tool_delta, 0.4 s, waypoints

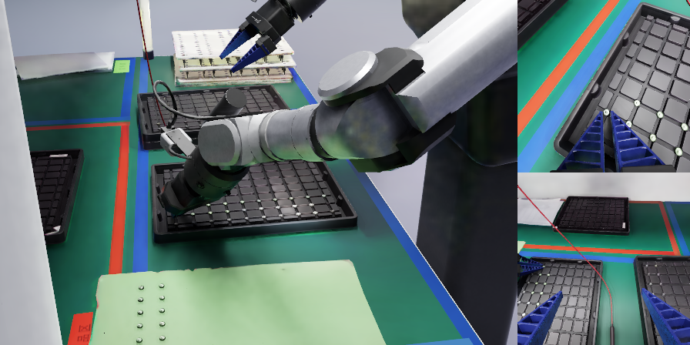R -61 386 1306, -78 58 -23, -27 2 96, 103. L -149 591 1038, -45 71 54, 77 0 64, 12. Camera 616, 0 44 90, 100 0 0

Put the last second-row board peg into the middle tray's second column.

R500500500 L508498486500500500502
